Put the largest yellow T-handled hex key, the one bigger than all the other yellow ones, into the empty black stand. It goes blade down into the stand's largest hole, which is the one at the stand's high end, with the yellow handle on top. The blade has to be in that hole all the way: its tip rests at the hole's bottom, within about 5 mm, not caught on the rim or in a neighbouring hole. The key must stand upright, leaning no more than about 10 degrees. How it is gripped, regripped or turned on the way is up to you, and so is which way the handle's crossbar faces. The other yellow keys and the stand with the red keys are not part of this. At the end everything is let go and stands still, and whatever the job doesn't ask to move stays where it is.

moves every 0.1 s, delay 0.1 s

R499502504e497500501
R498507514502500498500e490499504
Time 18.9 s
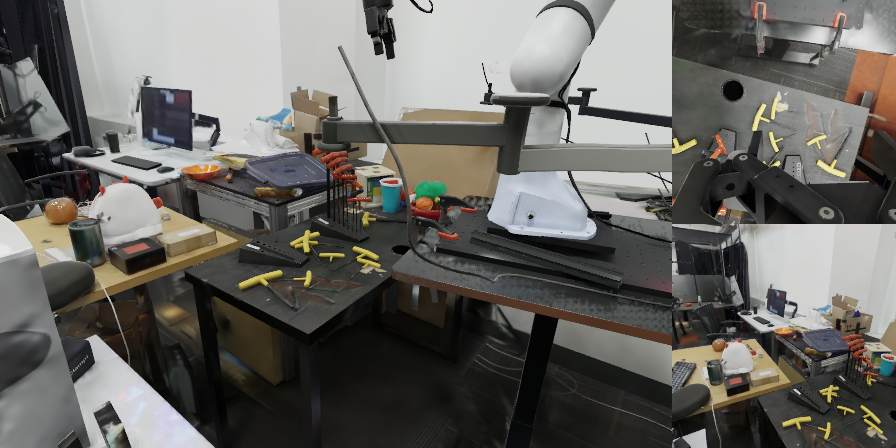C522 R532506541515597479457487410089e616427484

R495515530505500497500e478498510
R492525551508499495500e464498517
R490535571510498492500e449499527
R490546587510496490500e437503539
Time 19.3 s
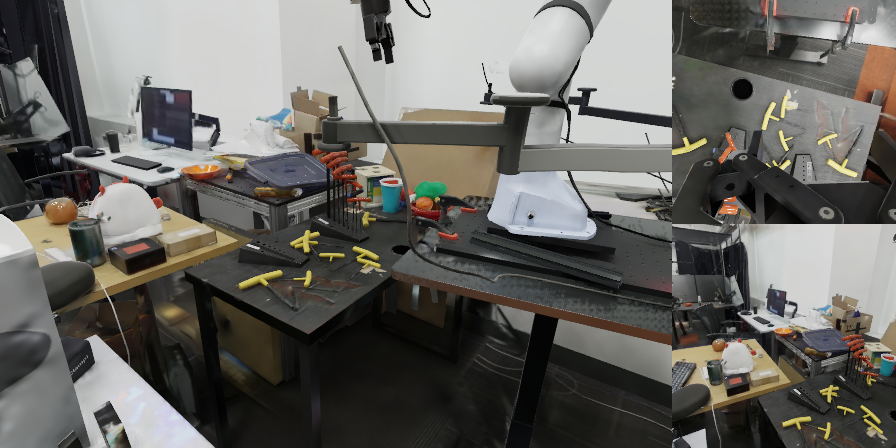C522 R532510548518597483456492410089e611427486

R490558600510494489500e429509551
R493570608509492488500e426517564
R497582612507490488500e429527575
R497561582504492491500e448524559
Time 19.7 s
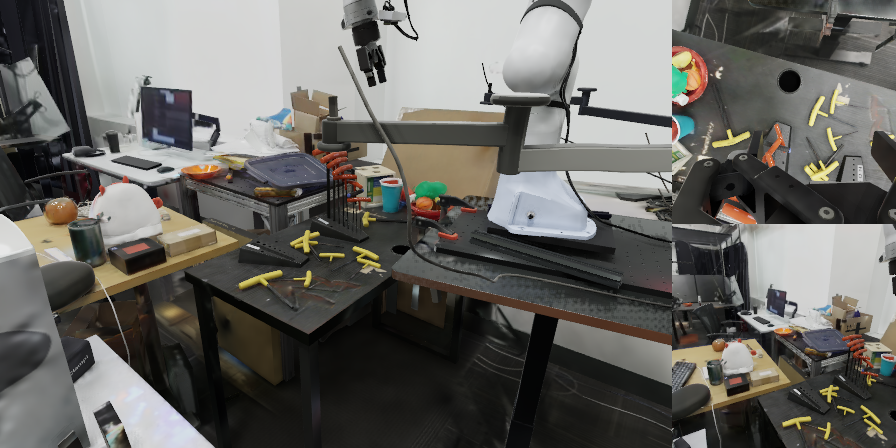C522 R531527574528596494460506409089e595428497

R499569581502491493500e455532565
R503579583501489495500e463541571
R510596589500487496500e469552580
R508576567499490498500e479543564
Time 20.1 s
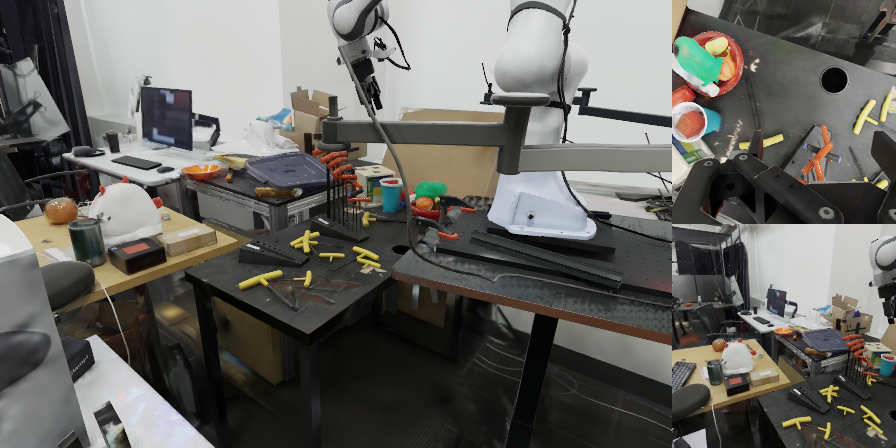C522 R533550597536593499468511406089e582437516

R511587564497490499500e485552567
R512593559497489501500e493558568
R515604558496487503500e501567570
R519612552495488506500e509573569
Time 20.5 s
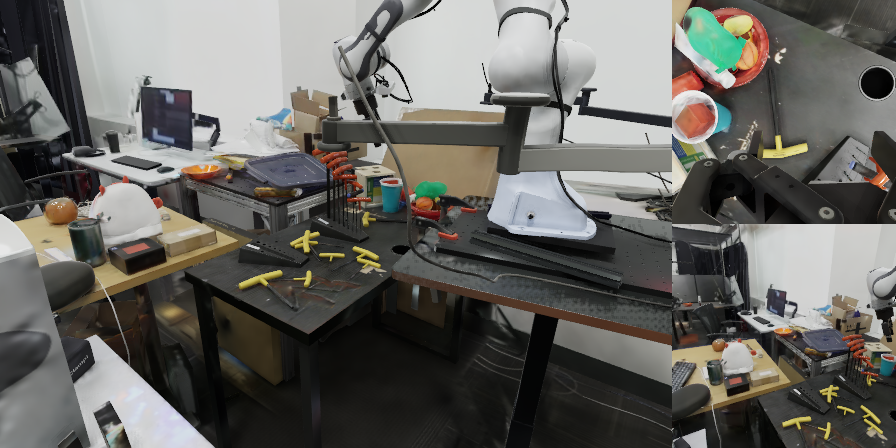C522 R540577614538592500477509403089e577451535

R519610543495490508500e516575563
R516599534495492509500e519570553
R510582526496493508500e520562541
R504561521498494507500e517549529
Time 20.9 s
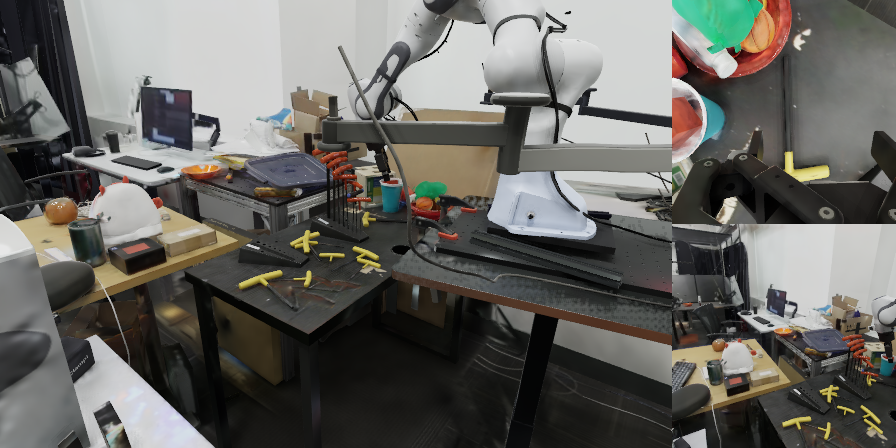C522 R548610623533594497485502401089e580470552

R498538517500495506500e512534519
R494519514501496504500e507520510
R493505512501497503500
R493498511501498502500
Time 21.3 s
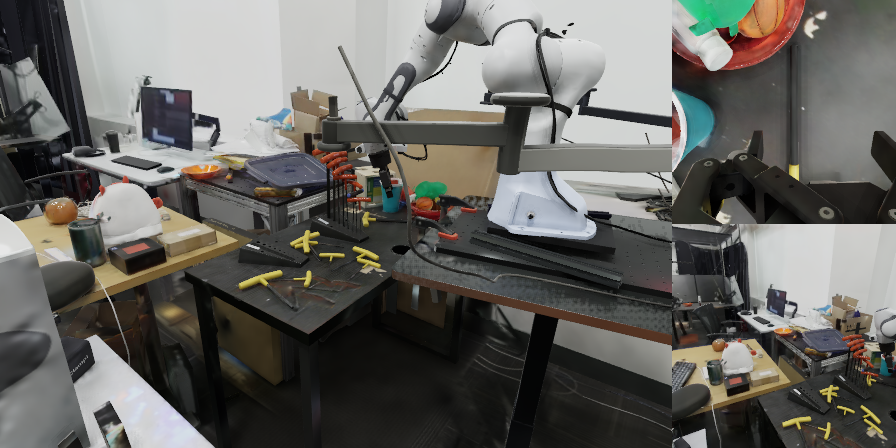C522 R550623625529596495488499401089e584480558

R495497510501498502500
R497498508
R499499506
R500500505
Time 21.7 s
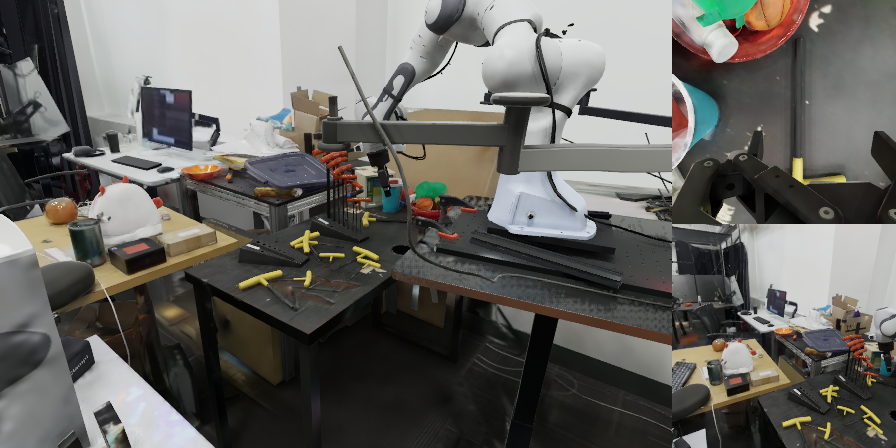C522 R548623627528596496489499401089e584481558

R500501504
R500501502
hold
hold
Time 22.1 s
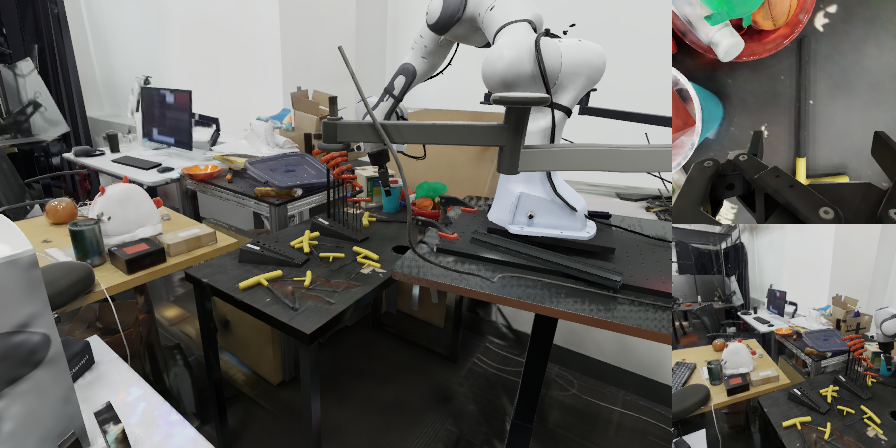C522 R549623628527596496490499401089e585481559

hold
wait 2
R501505500501500499460
R502511500501500498460
R504522500500500497460
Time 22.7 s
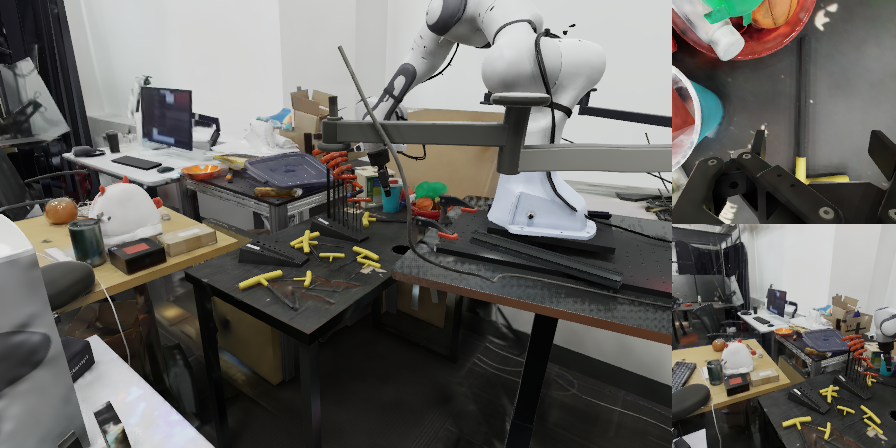C522 R549623628527596497490499400080e585482559

R505531500500501496460
R507537501501501495460
R507539502501501494470
R507538503502502494480
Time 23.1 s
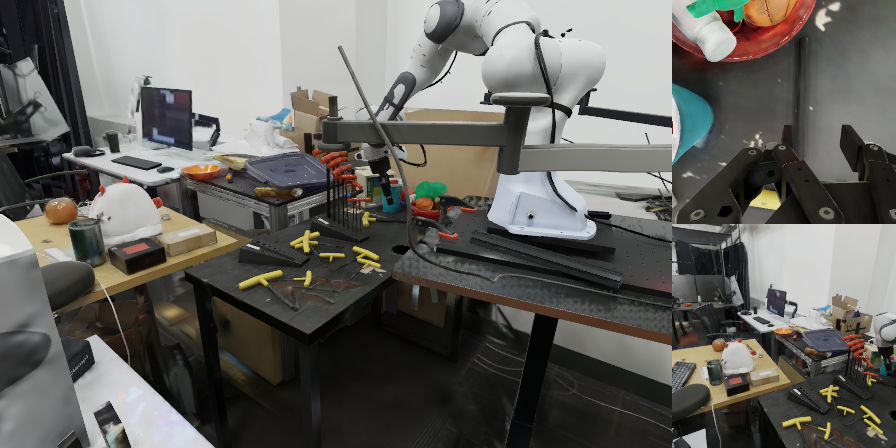C522 R551631627530595495491498400039e584487560

R505533504502502494490
R505527505502502494500
R505521505502502495500
R505516505502502495500
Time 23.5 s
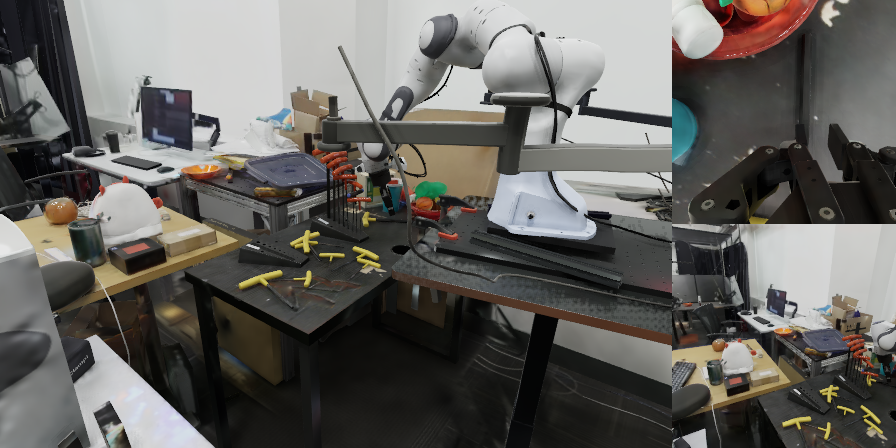C522 R552641626533594495492497400024e582496561

R505512504502503495500
R505510504502503495500
R505508503502502495500
R506508502502502495500
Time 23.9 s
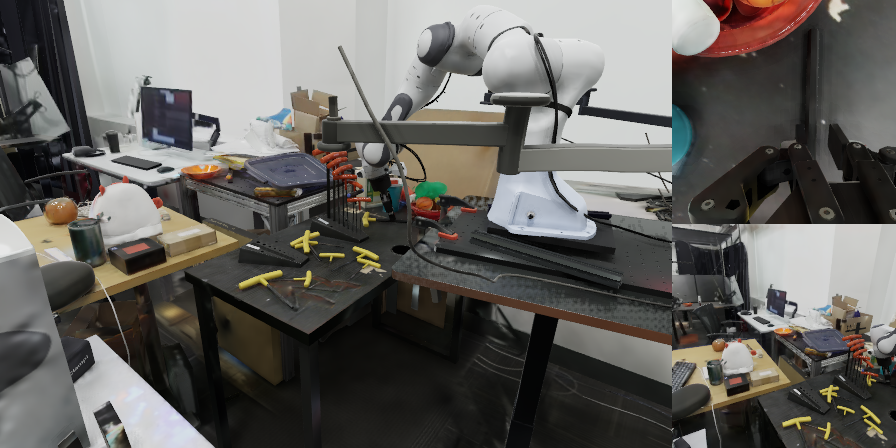C522 R553646627533594495491498400024e581500562

R506506501502502495500
R505505501502502495500
R505503501502502496500
R504501501502502496500
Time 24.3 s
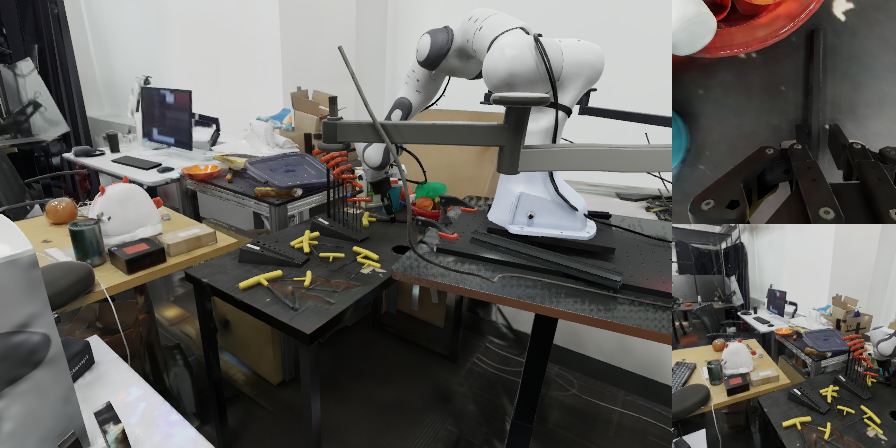C522 R554648627534594495492498400024e581502562

R503499501502503496500
R503499501502503496500
R503499501502502496500
R503499501502502496500
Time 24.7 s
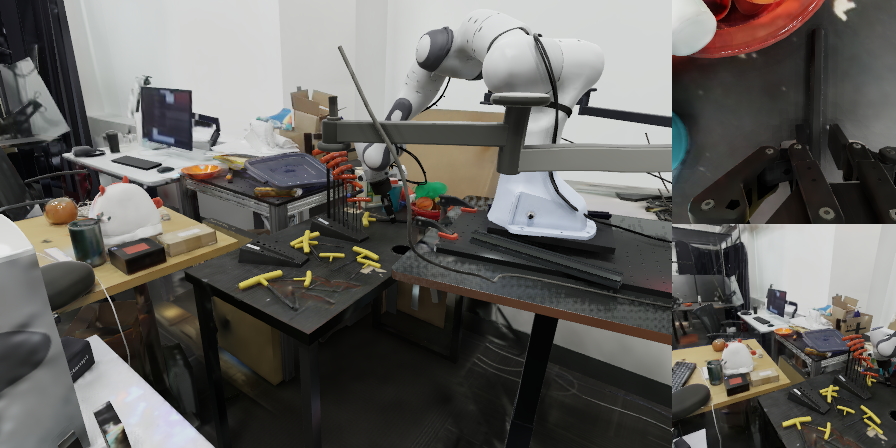C522 R554648627535594495491498400024e580503562

R503499500501502497500
R502499500
hold
hold
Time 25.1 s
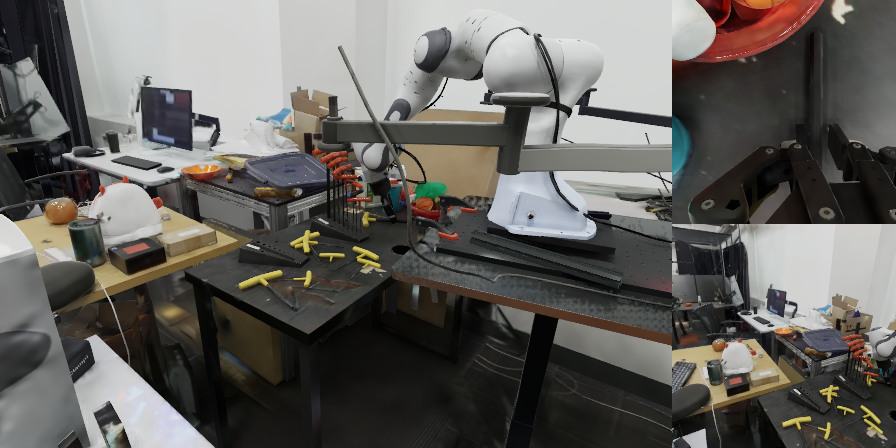C522 R555648627537593496490500401024e579503561

hold
hold
hold
hold
R499500499500500500476
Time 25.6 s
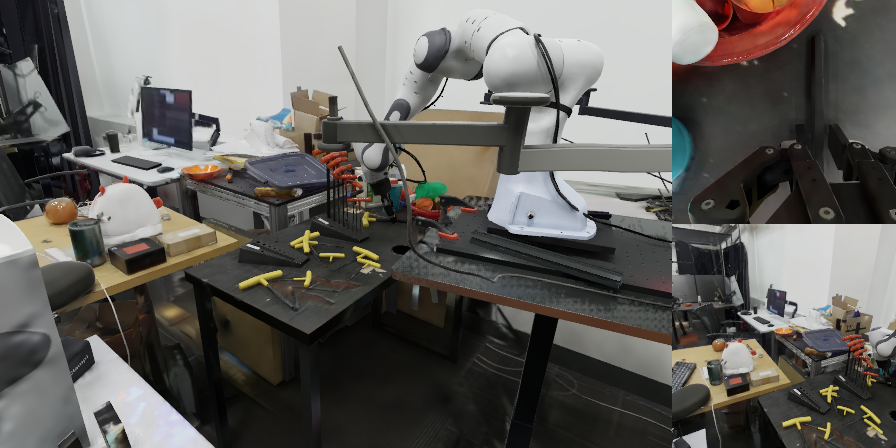C522 R555648628538593496489500401024e579503561

R499500499500500500476
R499500499500500500479
R499500499500500500489
R499500499500500500489
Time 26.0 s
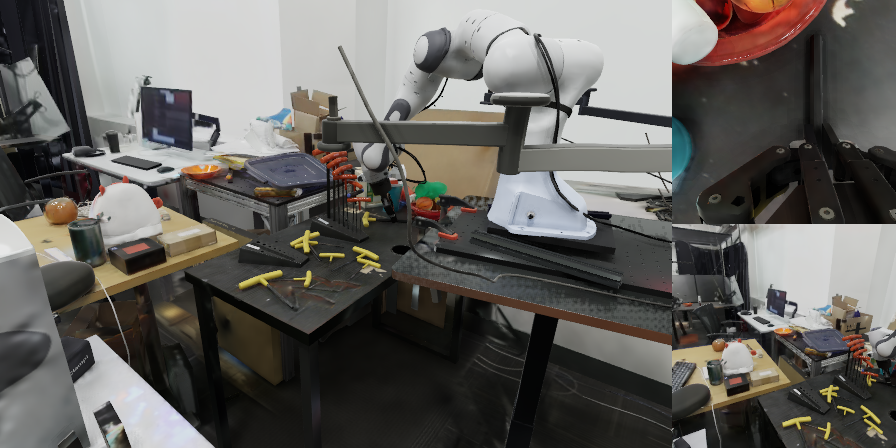C522 R555648628538593496489500401011e579503561

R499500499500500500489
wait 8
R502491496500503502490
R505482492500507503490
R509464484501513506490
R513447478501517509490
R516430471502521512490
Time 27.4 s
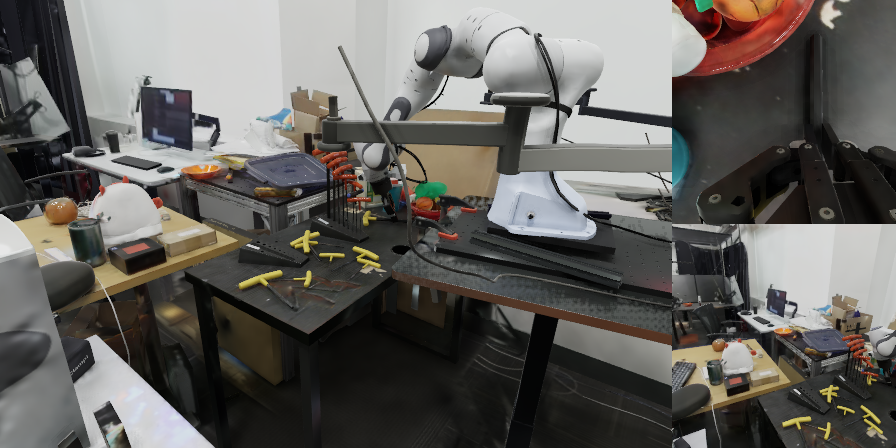C522 R556646626537593494482501402010e580499561

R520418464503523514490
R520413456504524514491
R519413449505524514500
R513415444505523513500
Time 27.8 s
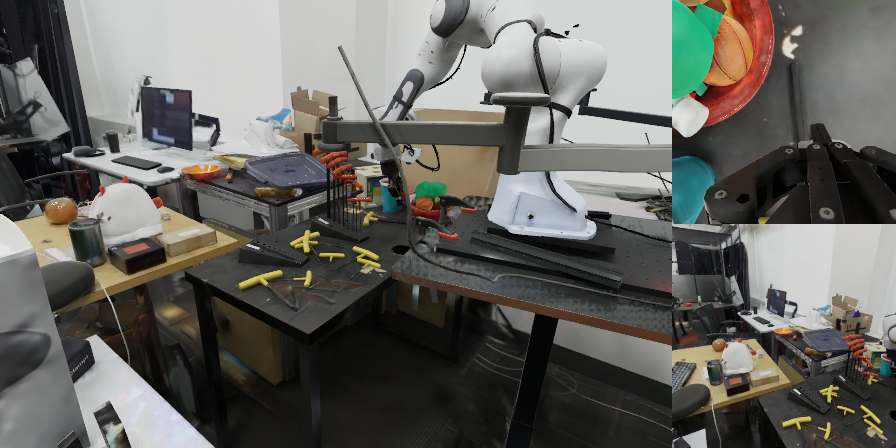C522 R559628621524597491460501408000e589480559

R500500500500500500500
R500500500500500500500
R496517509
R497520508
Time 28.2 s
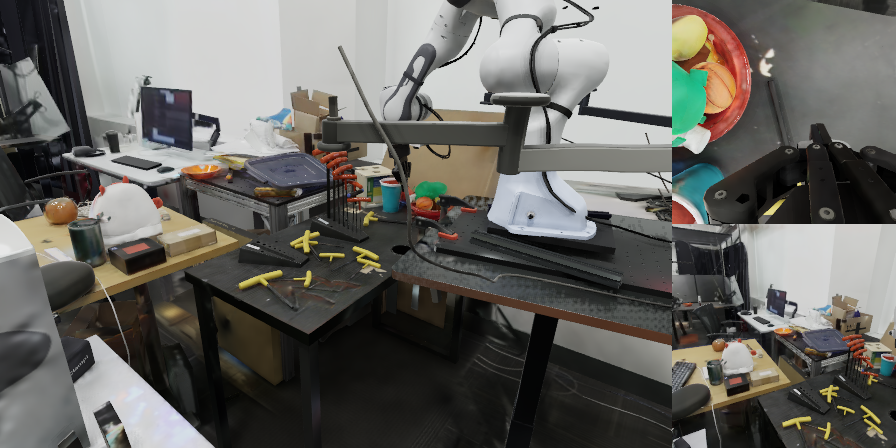C522 R561615615518598491450501413000e595465553

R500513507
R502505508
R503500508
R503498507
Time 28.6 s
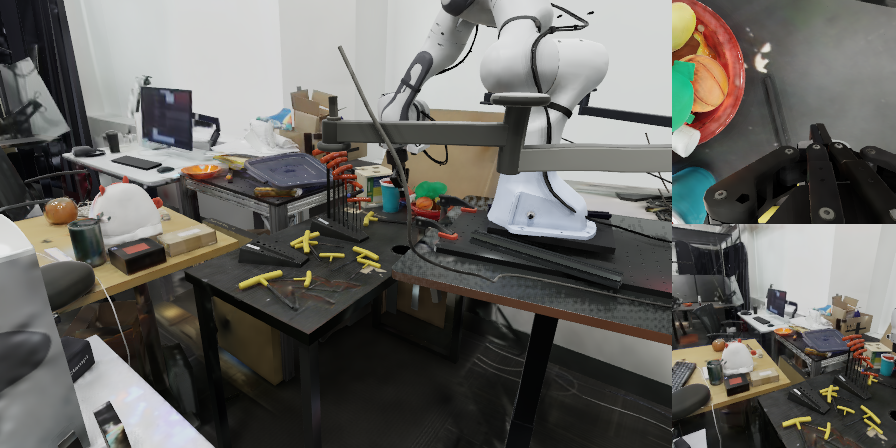C522 R560620615518598490450500413000e593470555

R503498505
R502499502
hold
hold
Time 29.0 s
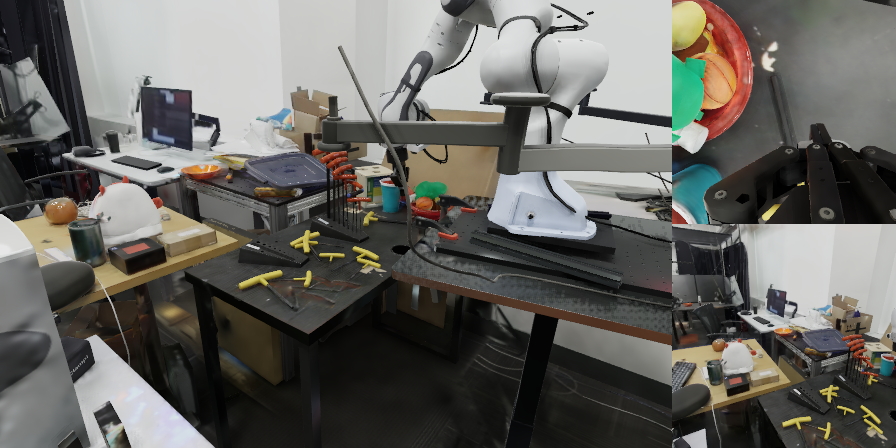C522 R560619617519598490451501413000e593470555

hold
hold
hold
R497506503500499501533
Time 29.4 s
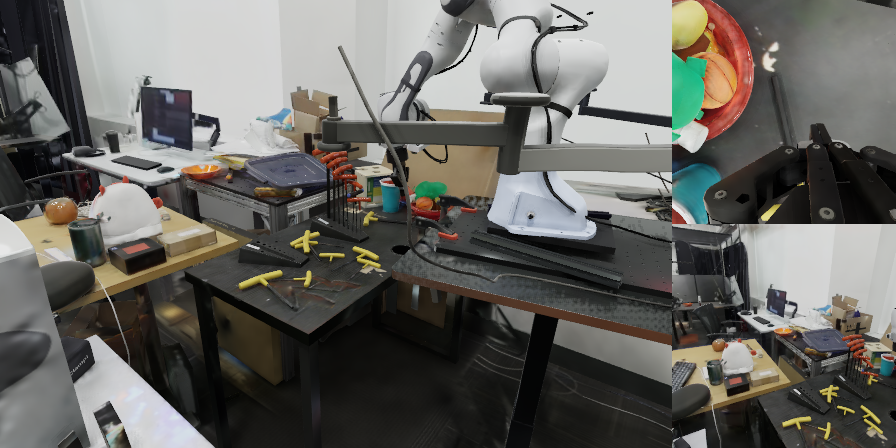C522 R560619617519598490452501412000e593470556

R493511505500497501533
R487520511501495502530
R481528515502493504520
R477534518502491505511
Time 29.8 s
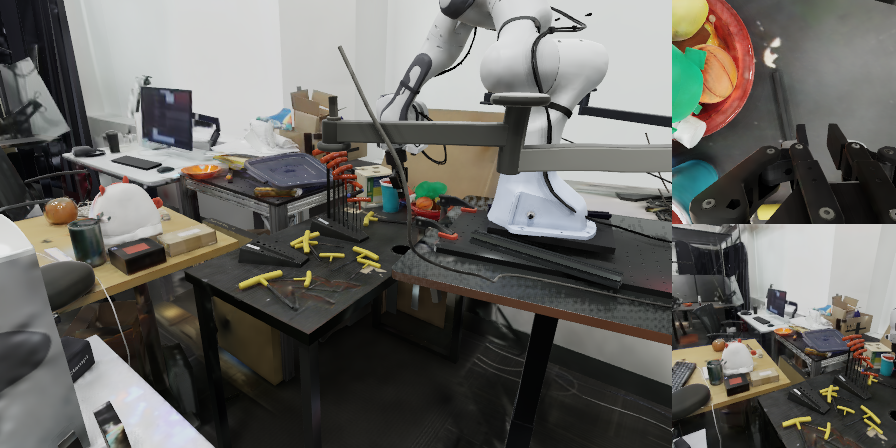C522 R559622618519598491455500411027e592472557

R475538520502490506500
R474540522503490507500
R474540522503490507500
R475539521503490507500
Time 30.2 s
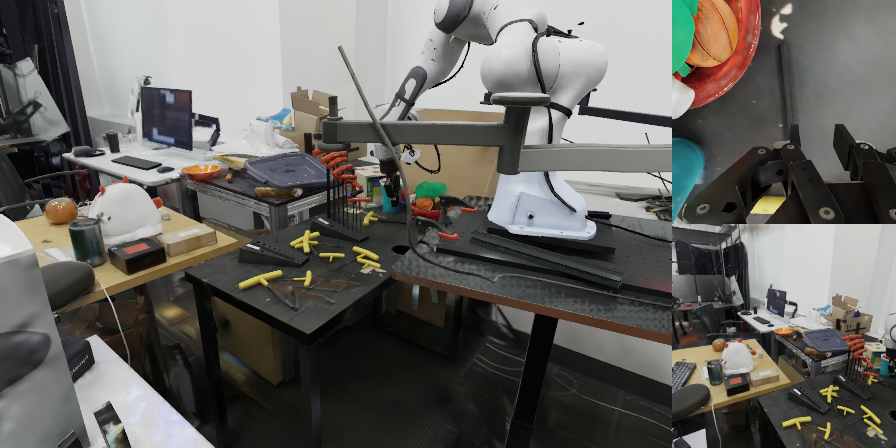C522 R553631621517598493465499406033e590481560

R477536520503491507500
R479530517503493507500
R482525515503496506500
R484520513502498505500
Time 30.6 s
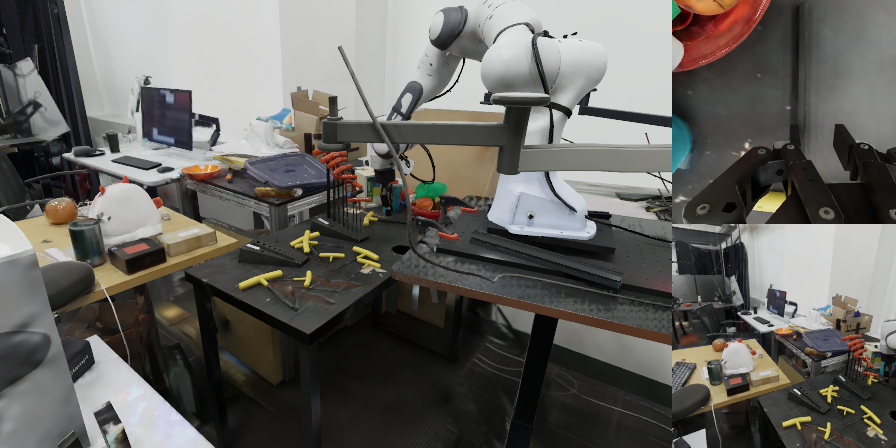C522 R549641624514599495473499404033e589491562

R485517512502499504500
R486514511502500503500
R488510508502500503500
R489509507502501503500
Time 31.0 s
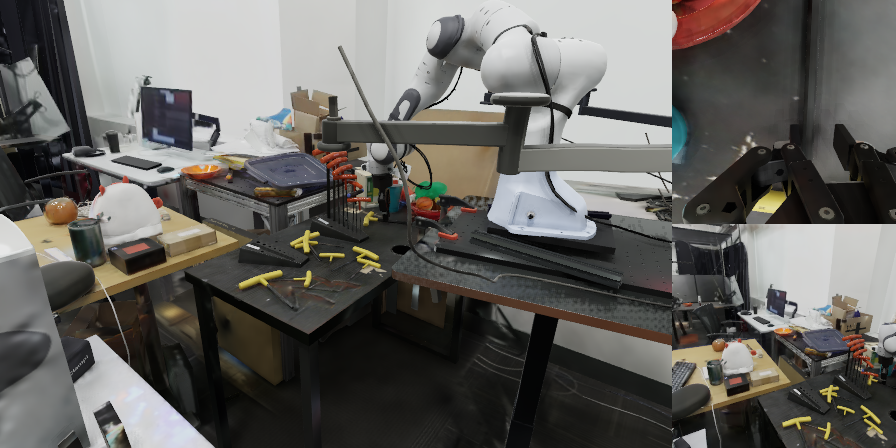C522 R546645626513599496475499403033e587496563

R491509506502501503500
R491510507501501503500
R492509506501501503500
R492509506
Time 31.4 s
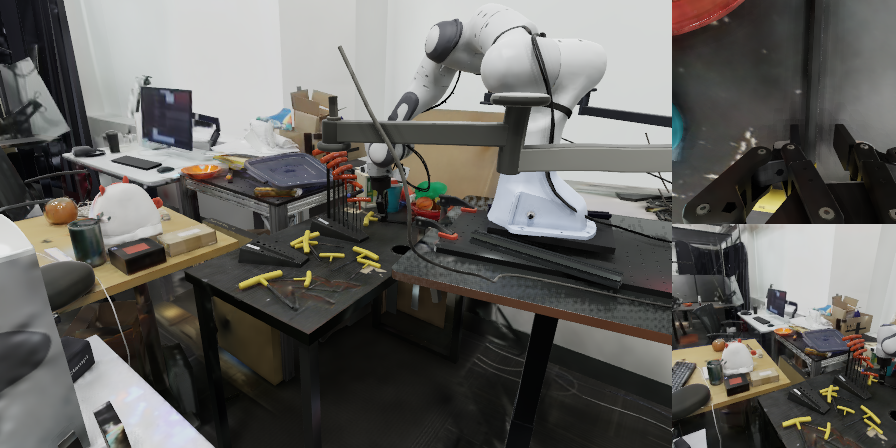C522 R545647627512599496475499403033e587499563

R493506505
R494504504
R494502503
R495501503
